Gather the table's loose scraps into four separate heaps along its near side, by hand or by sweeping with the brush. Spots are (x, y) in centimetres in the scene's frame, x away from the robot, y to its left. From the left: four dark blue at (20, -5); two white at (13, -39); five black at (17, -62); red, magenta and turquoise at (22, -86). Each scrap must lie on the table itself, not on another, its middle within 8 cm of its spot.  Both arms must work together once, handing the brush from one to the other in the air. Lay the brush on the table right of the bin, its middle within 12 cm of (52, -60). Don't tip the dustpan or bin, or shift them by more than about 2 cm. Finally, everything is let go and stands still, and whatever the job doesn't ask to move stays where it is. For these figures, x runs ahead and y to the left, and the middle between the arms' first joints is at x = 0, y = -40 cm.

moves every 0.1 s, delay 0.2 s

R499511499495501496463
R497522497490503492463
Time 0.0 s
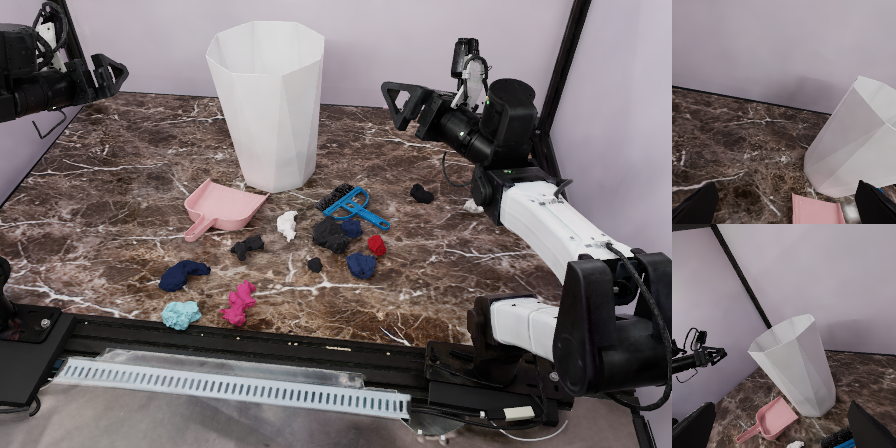C544 R524612441438493578568545558095 L398624471535532588591465477094

R496533495485504488476
R496536494483505484500
R498537495482506482500
R499536496482507480500
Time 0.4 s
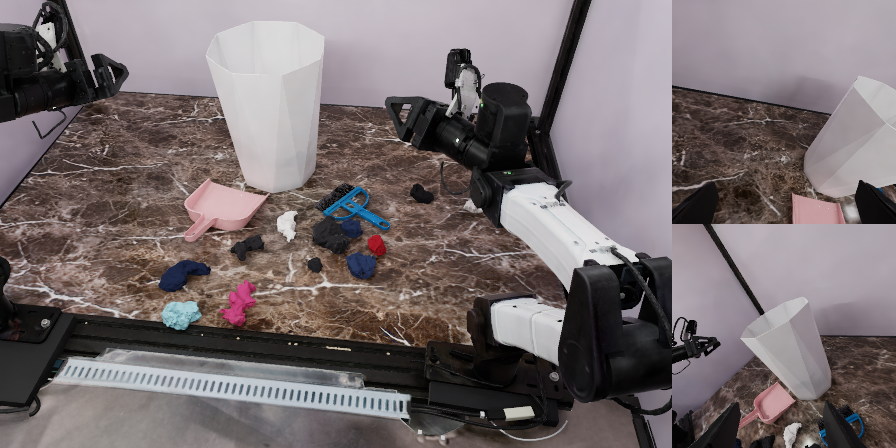C544 R523619440438505579571548552059 L398624471535532588591465477094

R500537495482508480500
R501540495481508479500
R503540496481508479500
R504540497481508479500
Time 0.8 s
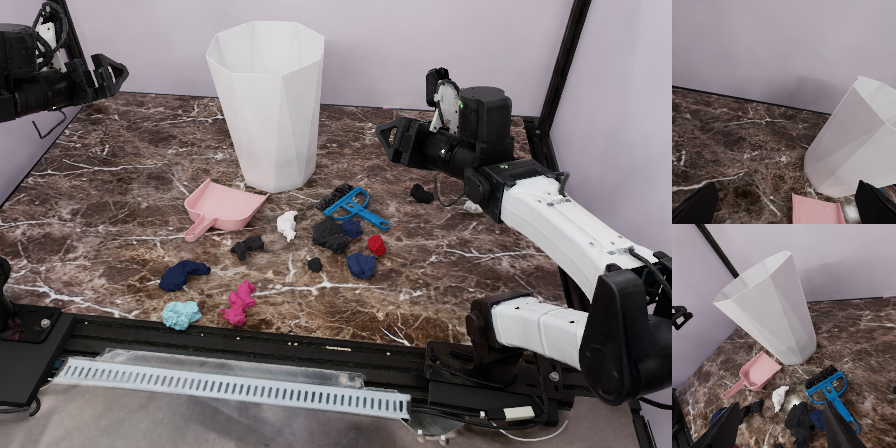C544 R520631437443529577579545541059 L398624471535532588591465477094

R503538496482508479500
R503535495482508480500
R503532495483508480500
R503530497483509481500
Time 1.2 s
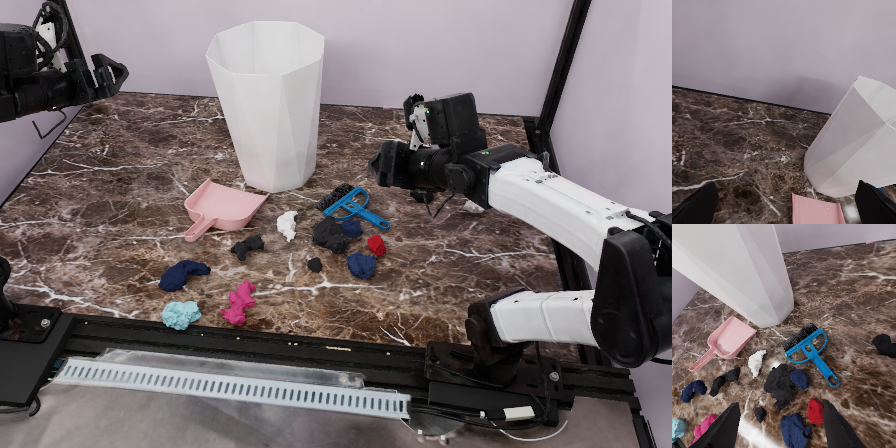C544 R519647435455557569589536528059 L398624471535532588591465477094

R503531497483509482500
R503532496483509482500
R504519498489507487500
R503515498491506488500
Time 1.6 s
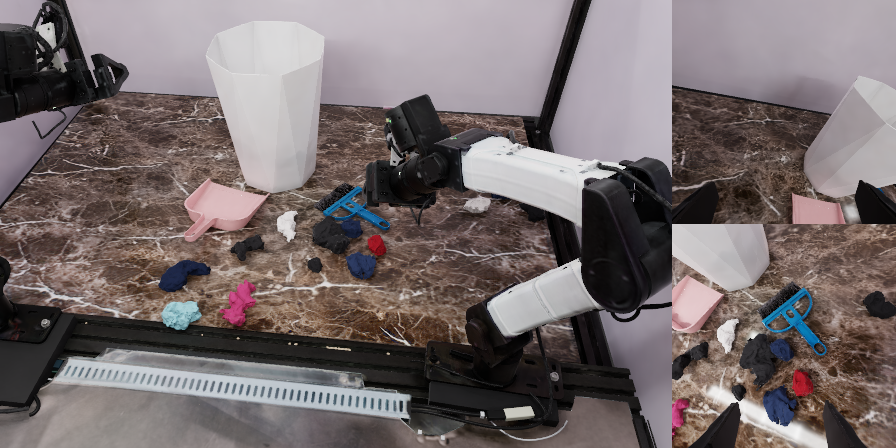C544 R518660432471578556596522518059 L398624471535532588591465477094

R502511499492506490500
R500512500492505490500
R500508501494504492500
R501506500495504493500
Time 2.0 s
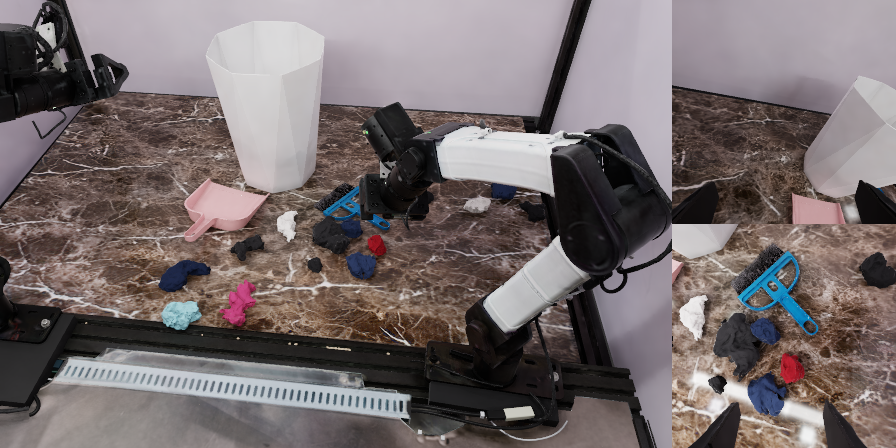C544 R518668430484587546599512512059 L398624471535532588591465477094

R500502501496504494500
R499502502497503494500
R500503502497503494500
R501502501497502494500
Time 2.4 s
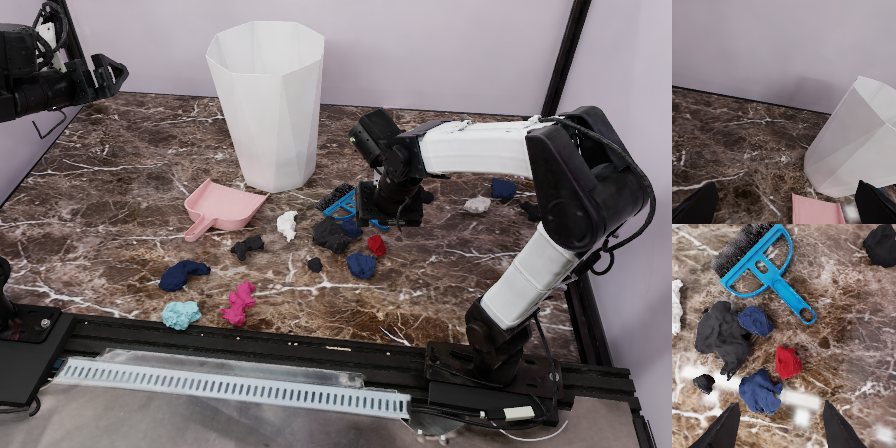C544 R518673430490591539599507508059 L398624471535532588591465477094

R500501502497502494500
R499501502497502494500
R499500502498502495500
R500498501499501496500
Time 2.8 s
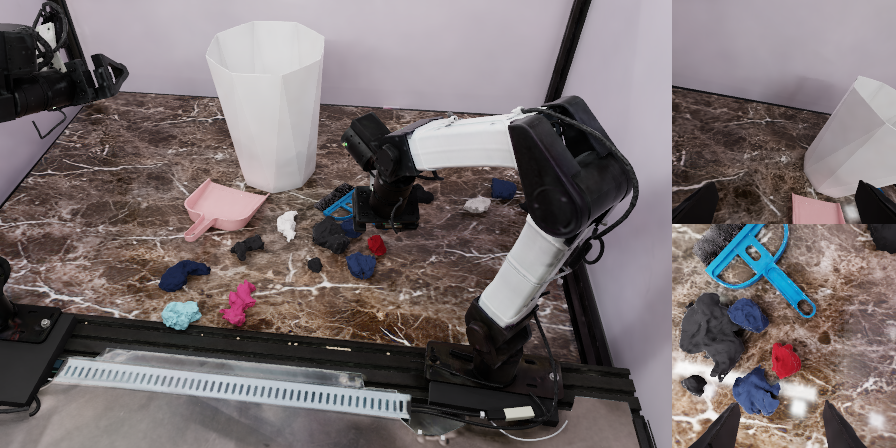C544 R518676429495594535600503506059 L398624471535532588591465477094

R501495502501501497500
R501493503502501497500
R500492504502501497500
R500492503502501498500
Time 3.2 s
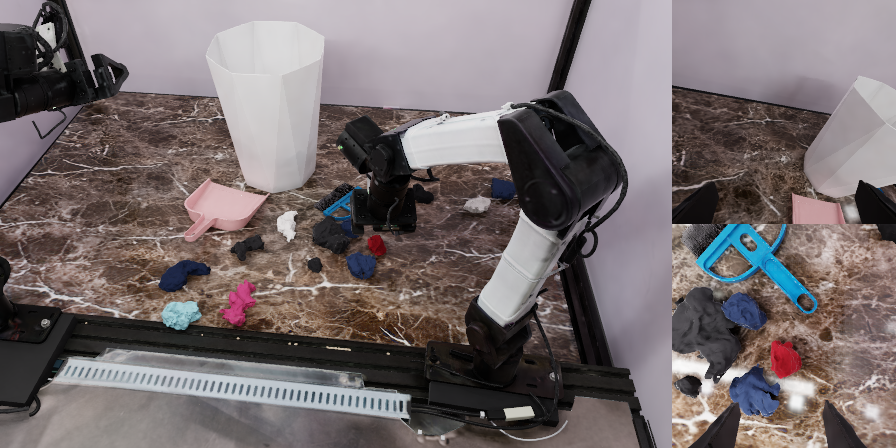C544 R518677429497595532600501505059 L398624471535532588591465477094

R500494503
R502497501
R502499500
hold
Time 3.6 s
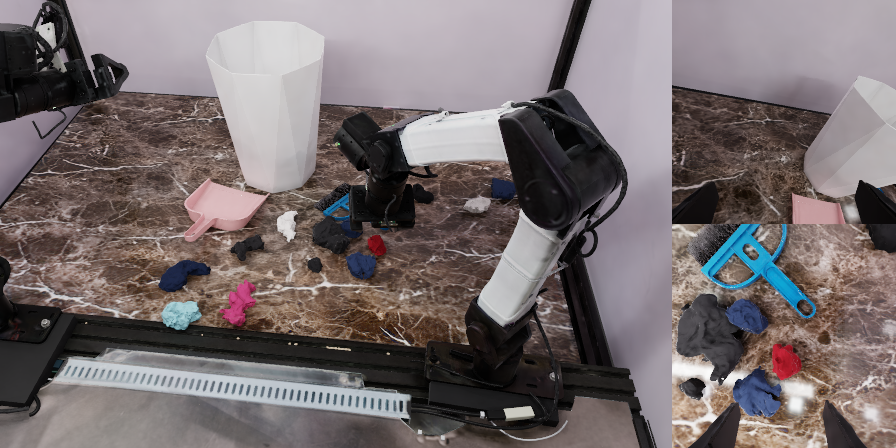C544 R517676429498594534600500505059 L398624471535532588591465477094

hold
hold
hold
hold
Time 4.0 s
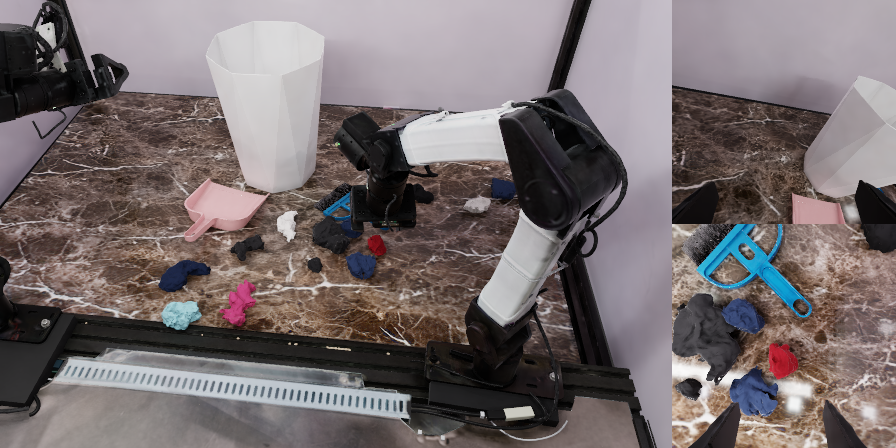C544 R518675429499594534600499504059 L398624471535532588591465477094

R499511506494499500500
R499521513488499500500
R499520512489499500500
R501525508487499500500
R500522502488498501500
R499522503488498502500
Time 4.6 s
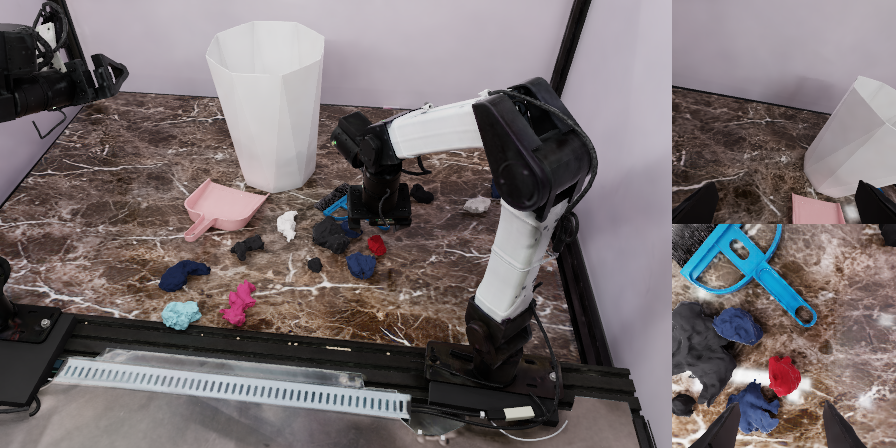C544 R518680433502596527600497504059 L398624471535532588591465477094

R501518501490498502500
R501515498494498502500
R500512498497498503500
R499513499498499503500
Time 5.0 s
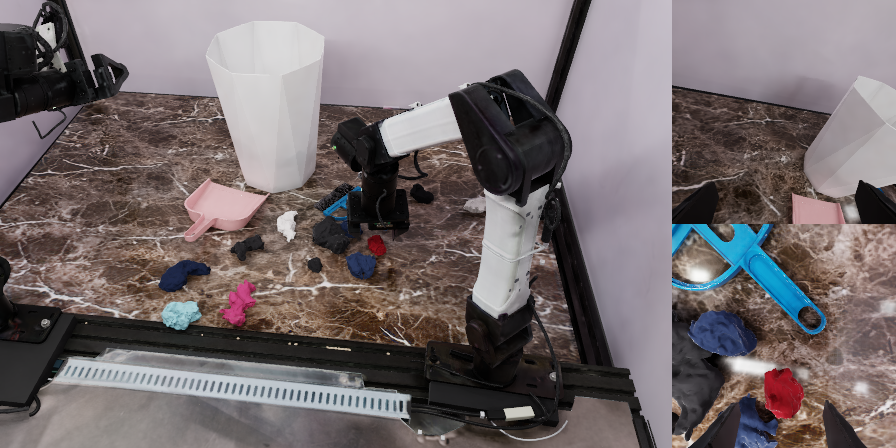C544 R518686434503598518600497504059 L398624471535532588591465477094

R500516498498499502500
R502518497497499502500
R503519495497499501500
R503519494497499501500
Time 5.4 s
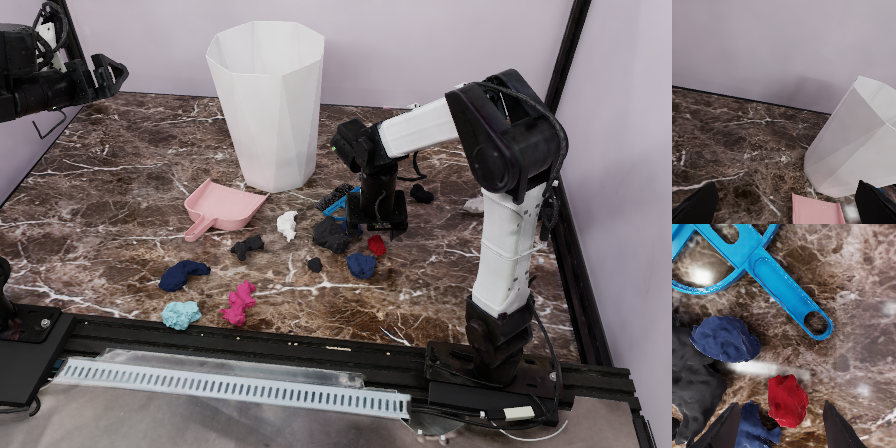C544 R517688435501598518600498504059 L398624471535532588591465477094

R504517494497499501500
R504514494497499501500
R504511494497499501500
R504510494497499501500
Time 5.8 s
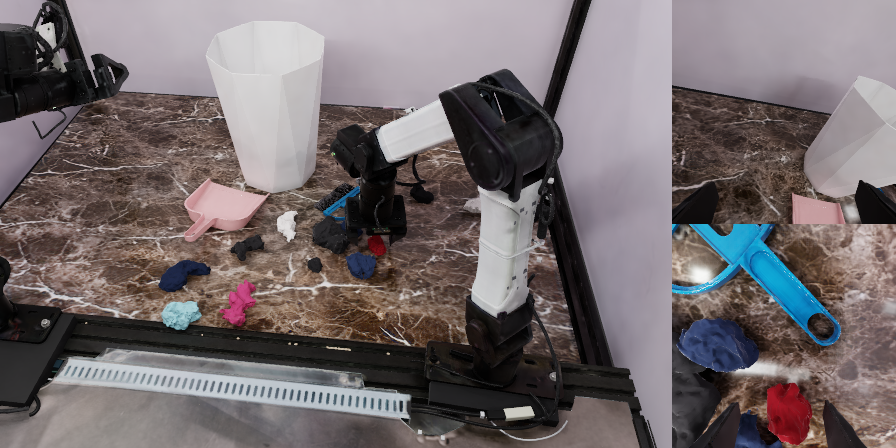C544 R516690435501598518600498504059 L398624471535532588591465477094

R504510494497499501500
R504510494497499501500
R504508494497499501500
R503505497
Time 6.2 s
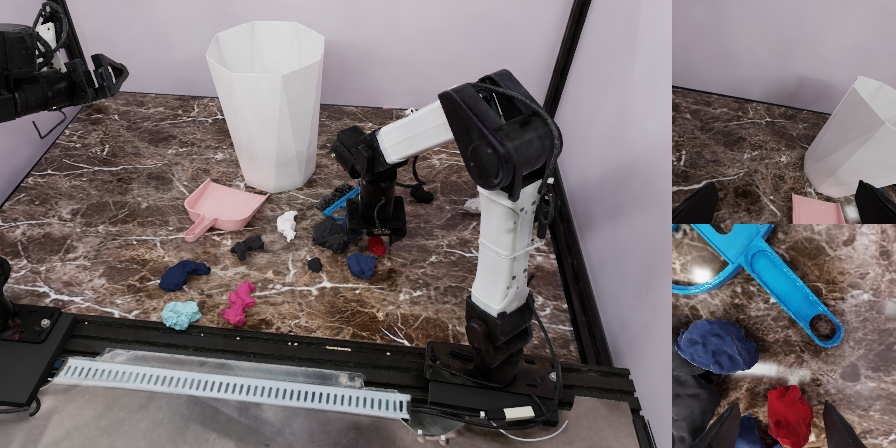C544 R517691434501598517600498505059 L398624471535532588591465477094

hold
hold
hold
hold
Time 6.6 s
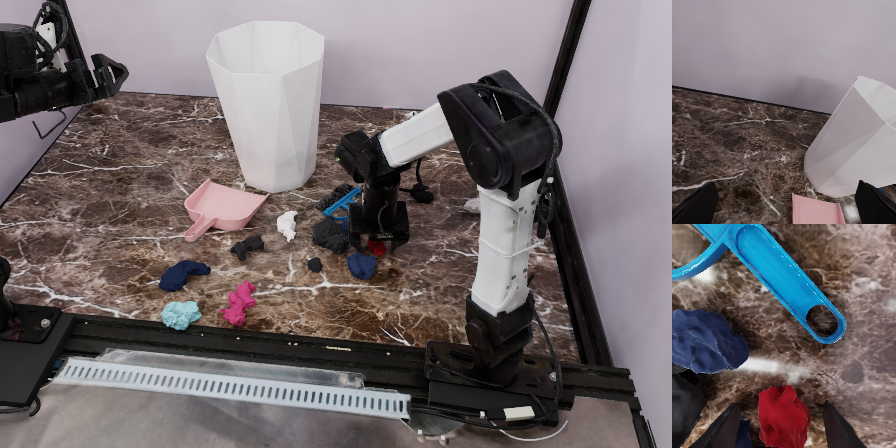C544 R517693433500599515600499506059 L398624471535532588591465477094

hold
R501500500500501500460
R501499500500501500460
R500499500500501500460
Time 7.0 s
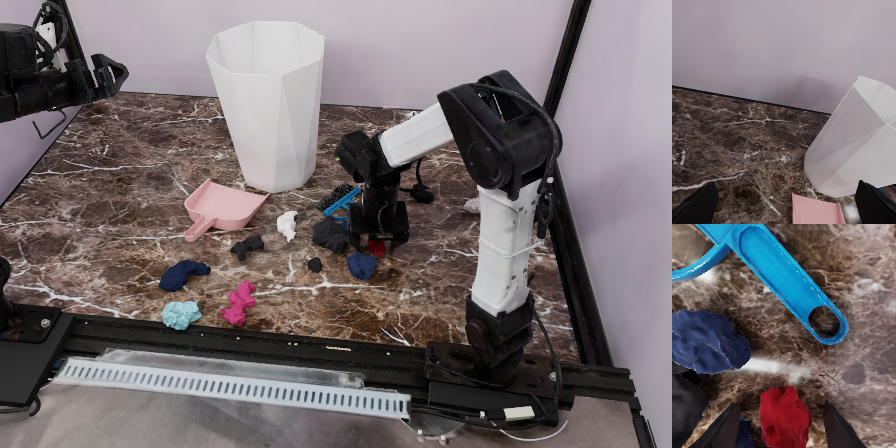C544 R517693433500599515600499506052 L398624471535532588591465477094

R500499500500500500473
R500499500500500500474
R500499500500500500474
R501486500500500500504 L510509493498503504494
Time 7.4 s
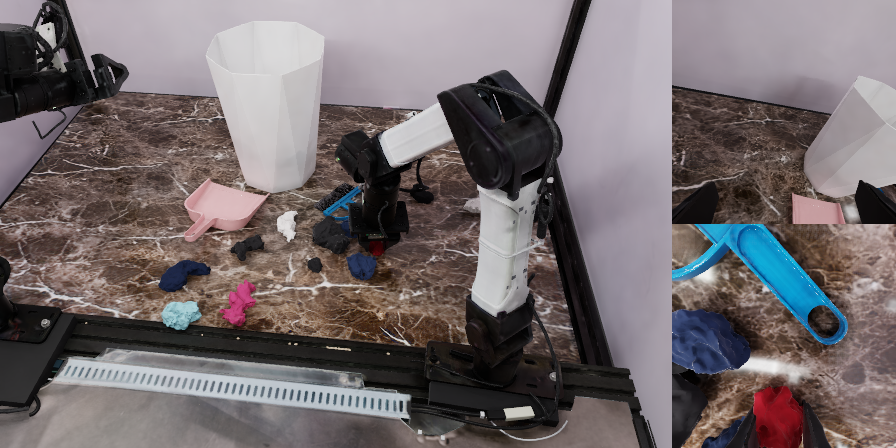C544 R517693433500599515600499506027 L398624471535532588591465477094

R502472499 L520518486495507507494
R503461500 L528526481493509510488
R509452500 L529532479492510513488
R516450500 L527536480491509514488
R524456495 L525536481491508515488
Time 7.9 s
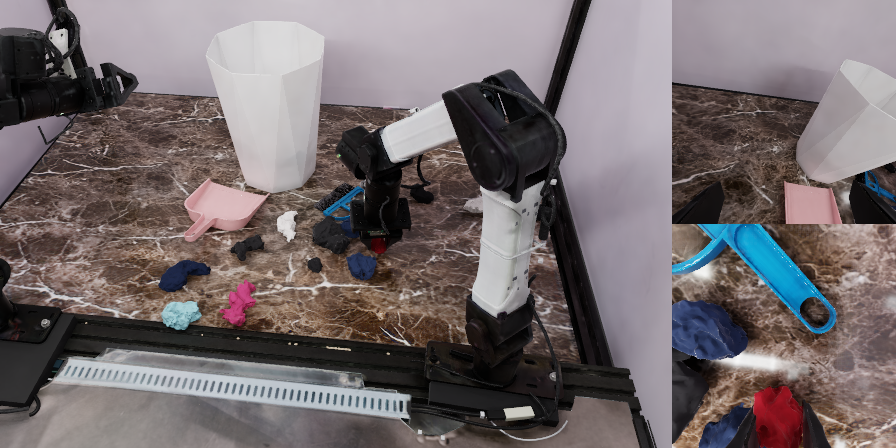C544 R518689433500599514600499505027 L405627467540536584590467471083

R531465491 L525536481491508515488
R534472489 L525535481492508515488
R535477488 L525531482493508514493
R538484485499497499500 L525527482494508514500
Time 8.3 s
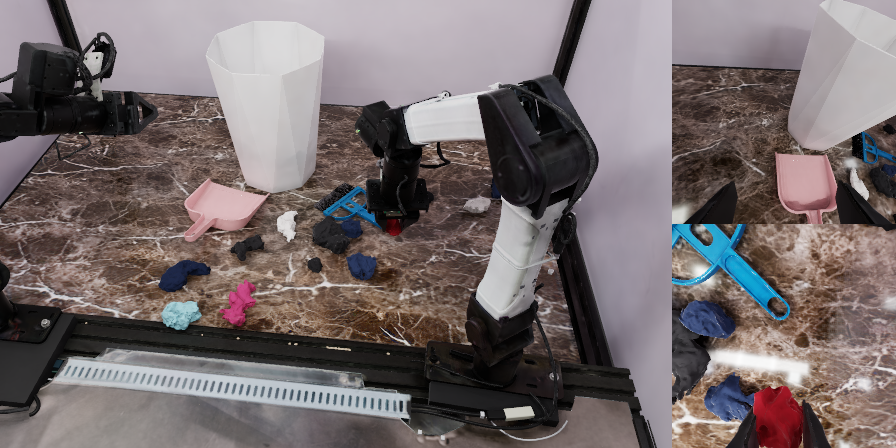C544 R526678433500599516600500503027 L415637460545549575590475463066

R540491482498496499500 L526525482494508514500
R539495482498496499500 L526521483495508513500
R539497483498495499500 L528518484495509512500
R538497484499495500500 L528518484495509512500
